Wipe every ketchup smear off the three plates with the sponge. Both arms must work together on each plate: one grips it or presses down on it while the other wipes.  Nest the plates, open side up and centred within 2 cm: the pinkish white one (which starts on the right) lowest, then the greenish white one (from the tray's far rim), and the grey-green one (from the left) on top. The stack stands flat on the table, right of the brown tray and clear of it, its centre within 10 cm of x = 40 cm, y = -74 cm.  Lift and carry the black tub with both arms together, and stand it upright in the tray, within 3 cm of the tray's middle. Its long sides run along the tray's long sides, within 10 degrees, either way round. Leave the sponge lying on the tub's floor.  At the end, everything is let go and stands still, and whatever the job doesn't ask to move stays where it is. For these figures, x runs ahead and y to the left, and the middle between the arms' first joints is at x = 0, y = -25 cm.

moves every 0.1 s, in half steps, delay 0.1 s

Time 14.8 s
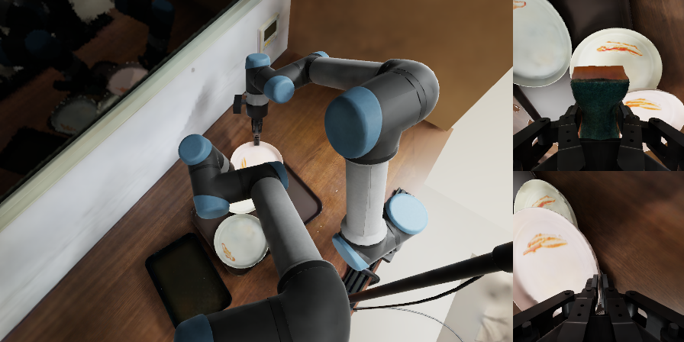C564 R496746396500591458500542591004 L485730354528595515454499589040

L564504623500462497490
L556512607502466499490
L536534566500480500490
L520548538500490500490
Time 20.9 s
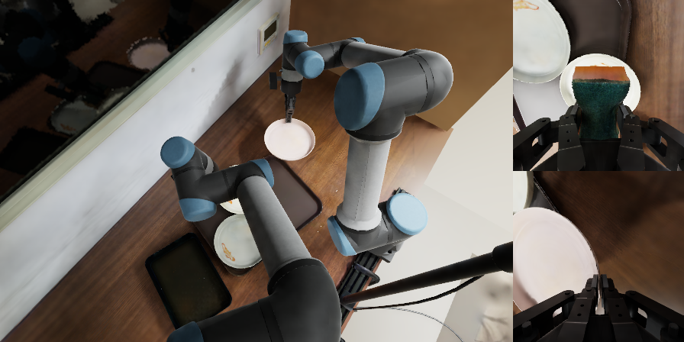C564 R530745426500591459500541591004 L465728343525595517436503576040

R613506591 L441492440
R603512586 L467496465
R597516581 L477498478
R567540554 L492500491
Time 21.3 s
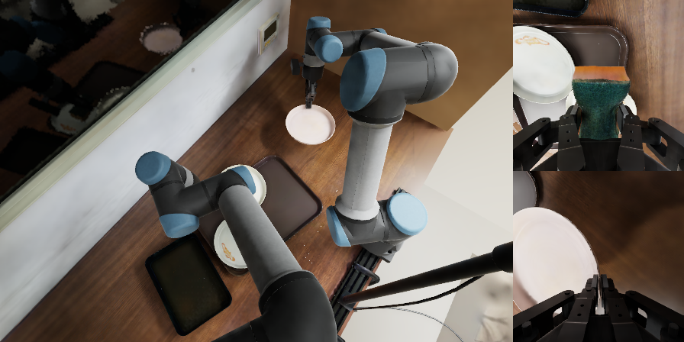C564 R549746442500591459500541591004 L458727336525595517436503576040

R545558533 L495500494
R519574510
R510578502
R503566495
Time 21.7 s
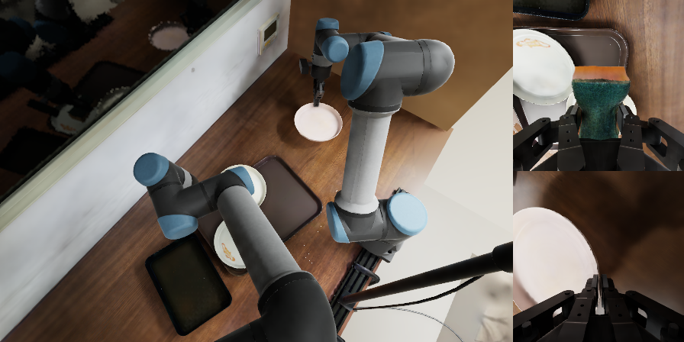C564 R554756447500591459500541591004 L457727335525595517436504576040

R502550493
R502536493
R502536493
R502526493
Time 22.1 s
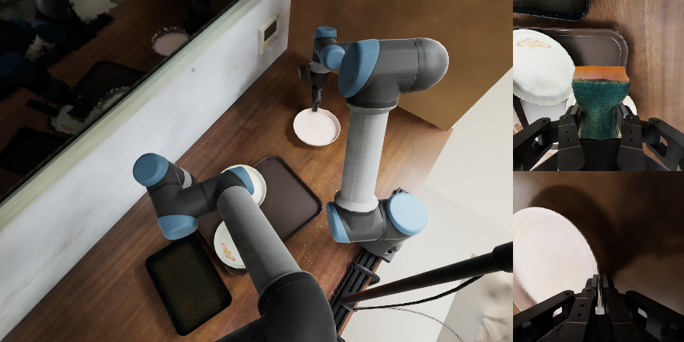C564 R554762447500591459500541591004 L457727335525595517435504576040

R502516493
R502510493
R502510493
R502506496
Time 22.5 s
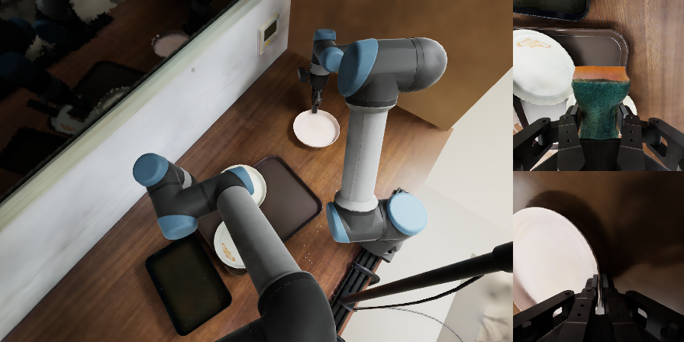C564 R554764446500591459500541591004 L457727335525595517435504576040

R500504497
hold
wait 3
R502502499500500500518
R500502500500500500518
